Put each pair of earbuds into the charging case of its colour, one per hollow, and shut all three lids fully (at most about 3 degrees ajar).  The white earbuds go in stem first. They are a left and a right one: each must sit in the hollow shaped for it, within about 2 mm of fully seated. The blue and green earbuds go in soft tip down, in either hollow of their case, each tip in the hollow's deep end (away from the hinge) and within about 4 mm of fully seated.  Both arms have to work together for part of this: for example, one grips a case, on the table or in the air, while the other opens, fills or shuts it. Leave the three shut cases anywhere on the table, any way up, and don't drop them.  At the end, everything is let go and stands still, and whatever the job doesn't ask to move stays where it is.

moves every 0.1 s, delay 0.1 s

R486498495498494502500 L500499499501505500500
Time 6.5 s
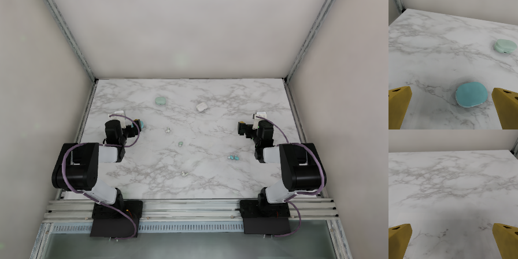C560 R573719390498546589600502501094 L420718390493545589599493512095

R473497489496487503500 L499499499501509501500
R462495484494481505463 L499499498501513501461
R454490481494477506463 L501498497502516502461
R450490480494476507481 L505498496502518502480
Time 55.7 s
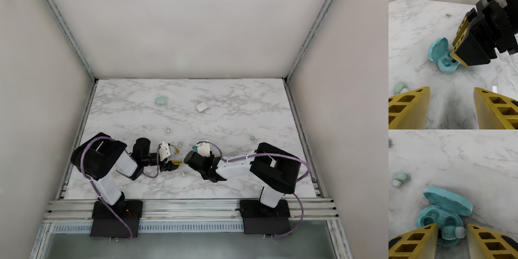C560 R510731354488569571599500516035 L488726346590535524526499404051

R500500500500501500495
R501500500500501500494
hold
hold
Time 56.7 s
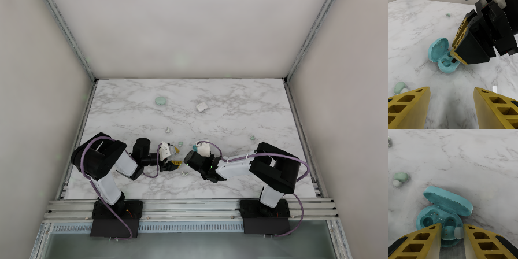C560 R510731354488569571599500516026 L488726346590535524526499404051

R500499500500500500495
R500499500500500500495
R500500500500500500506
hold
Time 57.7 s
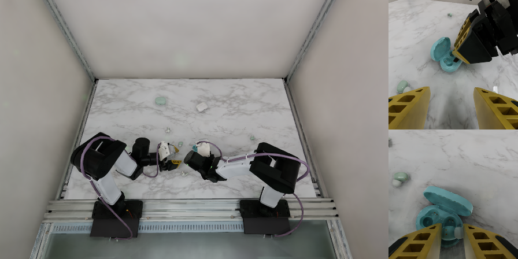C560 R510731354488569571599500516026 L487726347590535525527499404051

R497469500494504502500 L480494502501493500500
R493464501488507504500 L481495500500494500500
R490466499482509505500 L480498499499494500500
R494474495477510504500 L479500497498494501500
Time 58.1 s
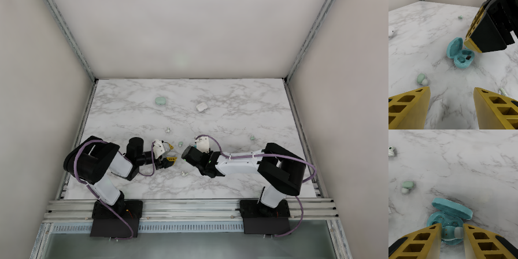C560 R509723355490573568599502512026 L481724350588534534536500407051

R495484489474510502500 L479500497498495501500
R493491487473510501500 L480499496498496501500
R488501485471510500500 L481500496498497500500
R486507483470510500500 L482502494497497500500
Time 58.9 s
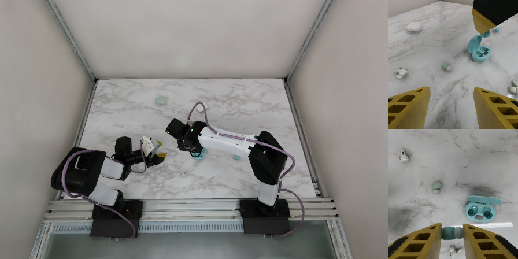C560 R495715356491594533598514486026 L469721354582534546548501413051

R482516483470511502500 L485503493497498500500
R481518483470511502500 L486504493497498500500
R482520483470511502500 L489503492497498500500
R483522483470511502500 L490503492497498500500
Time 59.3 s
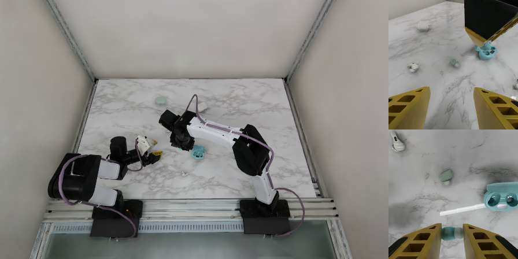C560 R487719356489599511595514472026 L464720356580534550553501415051

R486525483470511502500 L491503492497498500500
R488526483471511502500 L491504492497497500500
R494518484477508501500 L495504491
R496516484479507502500 L496505491
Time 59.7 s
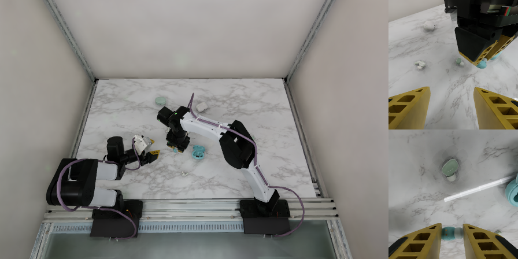C560 R482726355485599491591510459026 L461719356578534553556501417051

R497513485481506502500 L496505492498499499500
R496514488482506502500 L495504493
R497515489483505502500 L496504493498499499500
R499511489486504501500 L498502494
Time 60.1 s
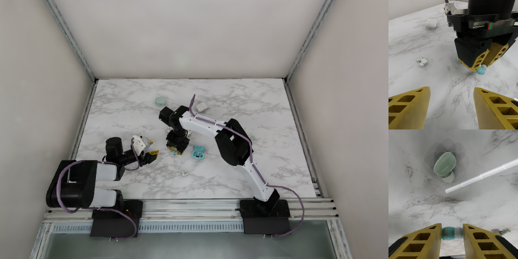C560 R480731354482596480588507452026 L459719356577535554557500418051

R499508489489502501500 L498502493
R499508491492501500500 L496502494499499500500
R499509491493501500500 L496502494
R499511492493501500500 L496502494499499500500
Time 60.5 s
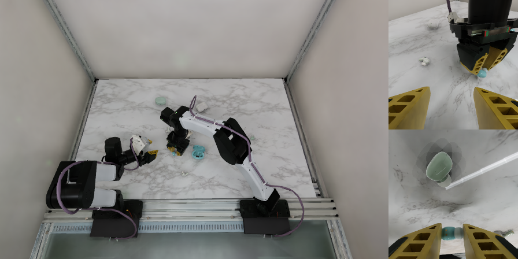C560 R480733354480595476587505450026 L459719357576534555559500419051

R499512492494501500500 L495503494498498500500
R499512493494500500500 L495503494
R499513493494500500500 L496504493
R500512492494500500500 L498505493
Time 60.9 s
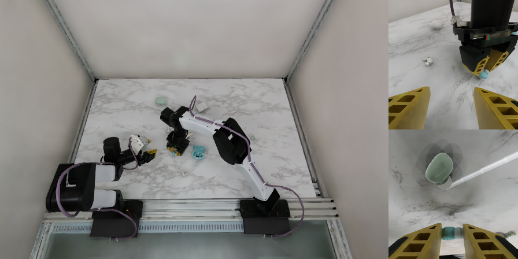C560 R480733354480595475586505450026 L457718357575534557560501420051

R500511492494500500500 L499505493
R500509492494500500500 L500504493
R501509491494500500500 L500504493
R501509491494500500500 L500503493
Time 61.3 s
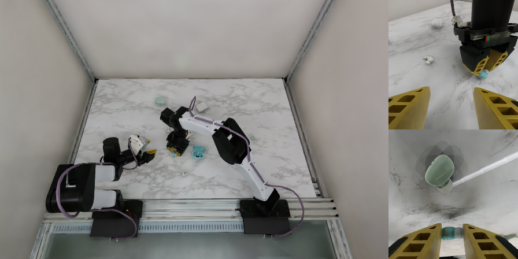C560 R480734354480595475586505450026 L457719357575535557561500420051

R501509491494500500500 L500502495
R502509492494500499500 L500501497
R502507494496500499500
R502503497
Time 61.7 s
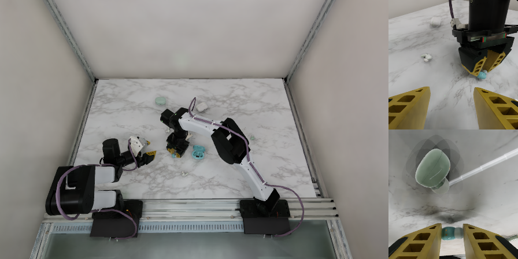C560 R480736352480594472586504450026 L457719355575535556560499420051

R502499498
R502499499
R502499499
hold
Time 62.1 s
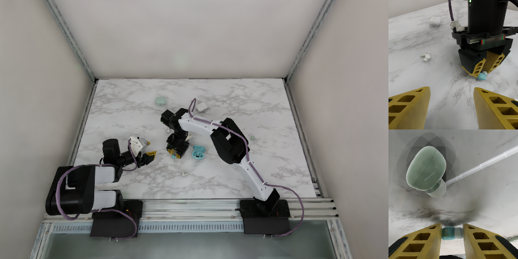C560 R480736352479593470586503449026 L457720355575535556560499420051

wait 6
R501499500500500500514
R501499500500500499514
R502499500500500499509
hold
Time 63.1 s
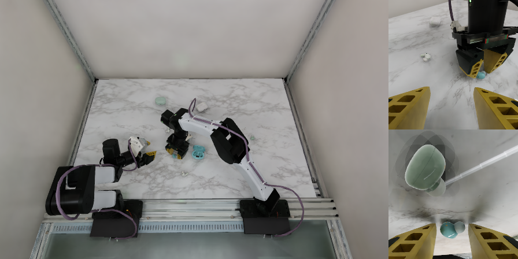C560 R480736352479593470586503449038 L457720355575535556560499420051

hold
hold
hold
hold
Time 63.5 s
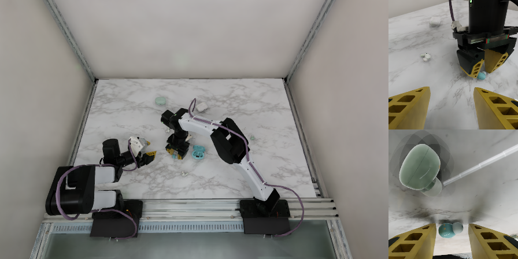C560 R480736351480593470586502449039 L457720355575535556560499420051

R501492502
R502485503
R503470505
R503456509
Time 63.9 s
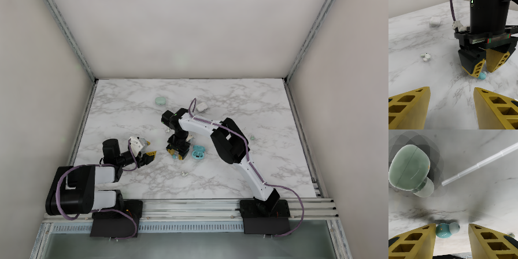C560 R481736351482593468586499449039 L457720355575535556560499420051

R499454510502500502500
R513463506506499502500 L503500499500501500495
R529475499508499500500 L507500497500502501495
R533482497509499499500 L508500497499502501492
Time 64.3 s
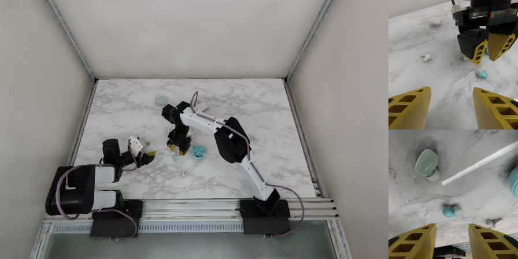C560 R485729352484593468586497448039 L457720355575535556560499420048

R525483504517498499500 L509501496499502502494
R517485509524497499500 L510503495497502502500
R522488508527498497500 L510504496497502503500
R524488508529498495500 L509505496496502504500
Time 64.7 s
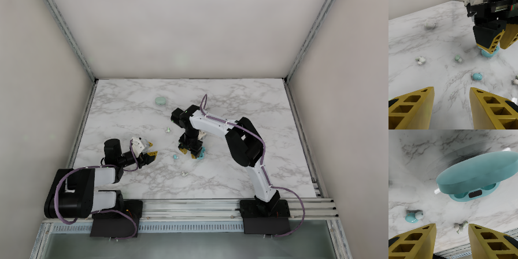C560 R499727348493597476586493449039 L460719353577535553556500417041

R525488510530499495500 L508505498496501504500
R526488512531500494500 L508505499497501504500
R529489513532501494500 L509504501498501505500
R530489514532501494500 L509504502499501505500
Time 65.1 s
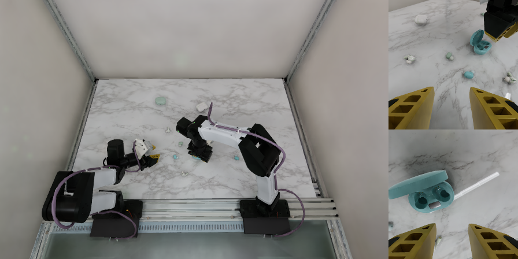C560 R512726344507600497587493451039 L463720350579538548553498415041

R531489514533501495500 L510503503499501506500
R530488515533502495500 L510502504500501506500
R529488515533502495500 L510502505500501506500
R527488516533502495500 L509501506501501505500
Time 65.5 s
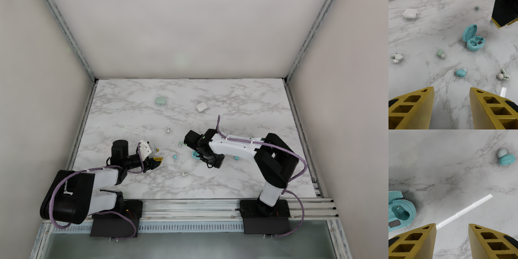C560 R527727342520596520587492451039 L466722348580542544549497413041

R526489516533501495500 L509502507501501505500
R526489515533501495500 L510504508501501505500
R523489516533501495500 L510507509500501505500
R519489516532501496500 L510508510501501505500
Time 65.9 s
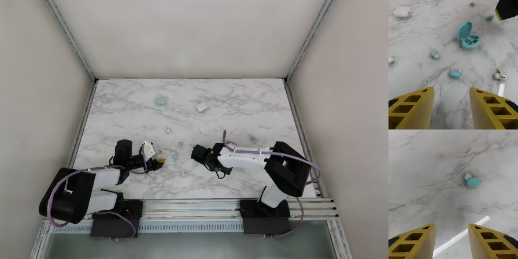C560 R538727341531587539587491451039 L469723347580544541546498411041

R509488516527501499500 L507503512503500504500
R505488516526501500500 L507500514505500504500
R502488515525501501500 L508498515506500503500
R503490513524500501500 L509499515506500503500
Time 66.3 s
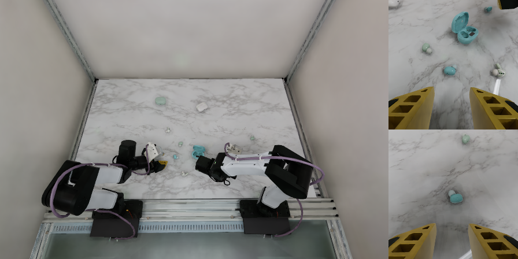C560 R547727342540572557586492450039 L471727345580549536544495410041

R500491511519500501500 L507498515506499503500
R498493511517500501500 L506496515506499502500
R497495511516500501500 L506495516506499502500
R499498509516500500500 L507497515505499502500
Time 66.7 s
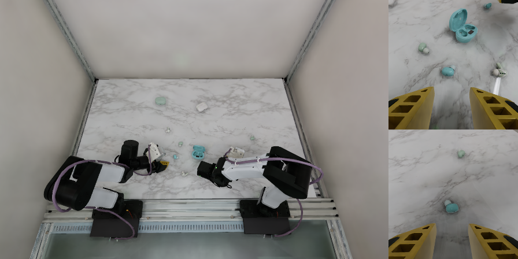C560 R550727343542563566586495449039 L472728345579550535543496410041

R500499509516500500500 L507498514505499502500
R499498509516499500500 L507499514505499502500
R497497509513499501500 L506497514505499502500
R494495508511499502500 L505495514505499501500
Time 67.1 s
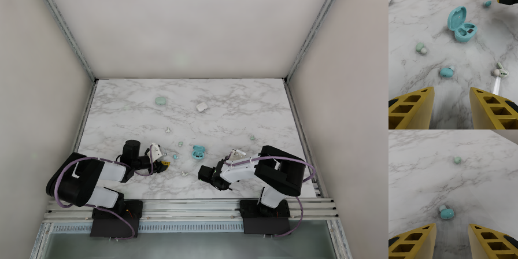C560 R552728344545555570586495449039 L474730345579551534541496409041

R492494507509499504500 L504494514505498501500
R492494506508499503500 L503495514505498501500
R492495506507499503500 L503495514505498501500
R493495505507498503500 L504495513505499501500
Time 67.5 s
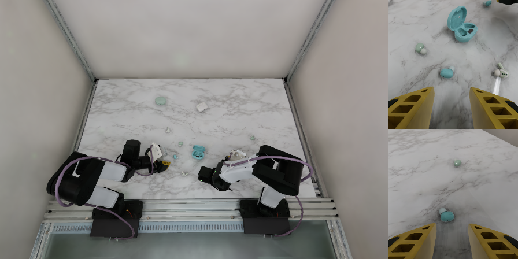C560 R552728344545552572586497448039 L474729345579551534541497409041

R493496504505499503500 L503495511504499501500
R495497503504499502500 L502497507503499501500
R498498502 L500499504
hold
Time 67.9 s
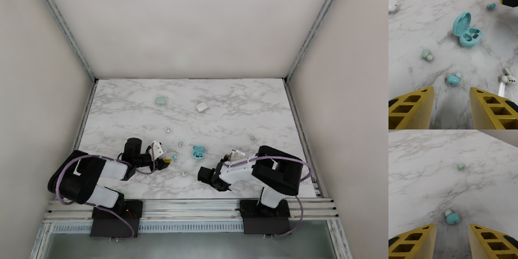C560 R551727345544550575586501449039 L475728348578550537542501409041

hold
hold
hold
L502503500
L504505501500499500500
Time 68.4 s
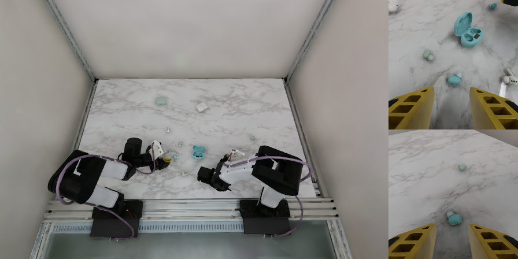C560 R551727346543549576586502449039 L475728349578550537543501410041

L509509503500497500500
L511510505501496499500
L509508505500495498500
L506505507501495498500
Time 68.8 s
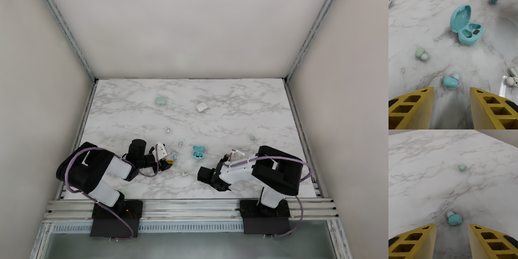C560 R551727346543549576586502449039 L478733349577552537542501409041

L505502507501495498500
L504503505501496498500
L504503505500496498500
L504503505500497498500
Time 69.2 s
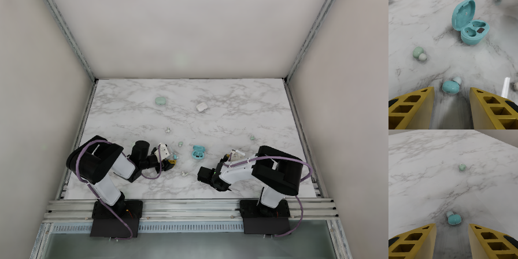C560 R551727346543549576586502449039 L479735350576551539544502410041

L503501504500497498500
L503500504500498498500
L502500503
L502501502
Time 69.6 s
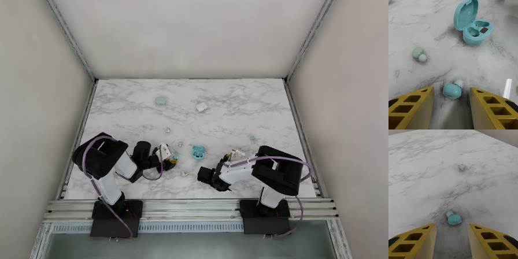C560 R551727346543549576586502449039 L481736351576551540545503411041

L502501501
L501501500498498499495
L500501499498498499495
L499502499498498499492
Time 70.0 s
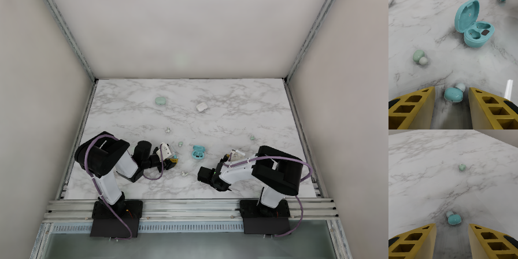C560 R551727346543549576586502449039 L481736352576550541545503411038

L499502499498499499493
L499501498
L499501498
L499501498
